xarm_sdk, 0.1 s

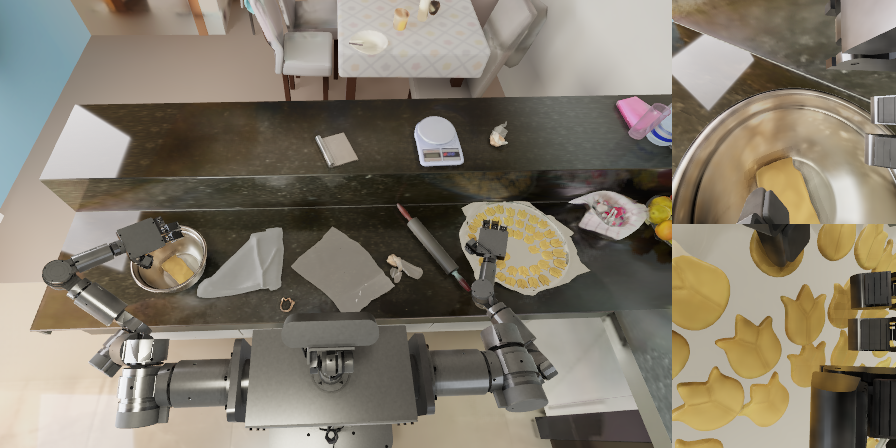R 517 -612 28, 25 -13 -96, -62 74 -26, 40, tips -59 -66 136, -69 -115 135, -44 -131 134, -6 -90 63. L 455 558 195, 13 35 -93, 87 -49 -6, 74, tips -58 71 137, -72 151 129, -52 181 130, -11 105 32. Camera -102 6 1257, 50 -3 -86, -4 -100 2
right.set_servo_cartesian([517.3, -611.9, 27.8, -164.9, 5.8, -138.8])
right.set_gripper_position(277)
right.move_thumb(-59.0, -66.2, 136.5)
right.move_index(-68.7, -114.5, 135.5)
right.move_middle(-44.4, -131.4, 133.6)
right.move_ring(-5.7, -89.7, 63.0)
left.set_servo_cartesian([454.6, 558.3, 194.9, -176.3, -21.4, 59.5])
left.set_gripper_position(486)
left.move_thumb(-57.9, 71.0, 136.7)
left.move_index(-71.9, 151.4, 129.1)
left.move_middle(-51.6, 180.7, 129.9)
left.move_ring(-11.0, 104.9, 32.4)

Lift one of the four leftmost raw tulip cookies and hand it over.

right.set_servo_cartesian([518.9, -613.9, 25.0, -165.0, 5.9, -137.4])
right.set_gripper_position(300)
right.move_thumb(-58.8, -68.0, 135.0)
right.move_middle(-44.4, -131.3, 133.5)
right.move_ring(-5.7, -89.7, 62.9)
left.set_servo_cartesian([453.9, 558.2, 191.9, -176.0, -21.4, 59.2])
left.set_gripper_position(501)
left.move_thumb(-57.8, 71.2, 136.6)
left.move_index(-71.7, 151.0, 129.0)
left.move_middle(-51.3, 180.2, 129.9)
left.move_ring(-11.0, 104.9, 32.3)
